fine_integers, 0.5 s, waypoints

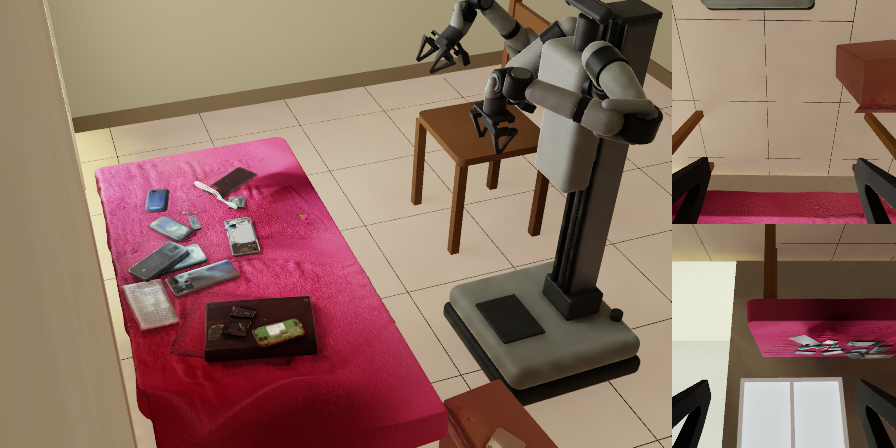R 299 -381 224, 71 0 -71, 0 100 1, 89. L 351 110 233, 1 0 -100, 1 100 0, 89. Base. Camera 1370 1723 1330, -28 -76 -59, -94 35 0
29949,-38127,22389,69,23534,92,8882,35068,10972,23314,100,31365,17,8917,0,0,0

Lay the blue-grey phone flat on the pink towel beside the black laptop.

29961,-38135,22394,94,23537,101,8882,35059,10969,23305,109,31364,-10,8901,2436,133,-15
